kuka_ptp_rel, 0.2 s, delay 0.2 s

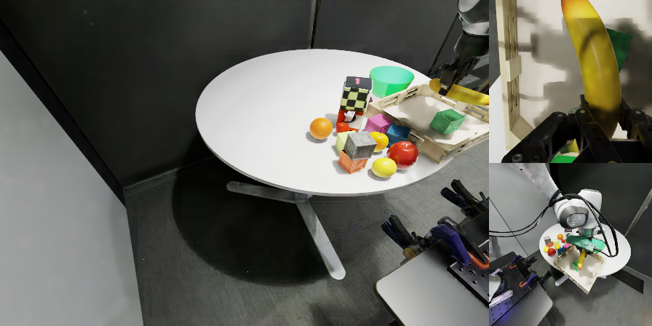R joints -23 24 -7 -123 4 148 -36, 499 -295 116, 1 -3 -100, -6 100 -3, 33. Camera 151 536 529, 65 -25 -71, -43 -90 -8

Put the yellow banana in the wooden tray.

PTP_REL {A1 -1.03, A2 3.90, A3 0.04, A4 3.97, A5 0.54, A6 -0.19, A7 0.31}
GRIP(0.4)
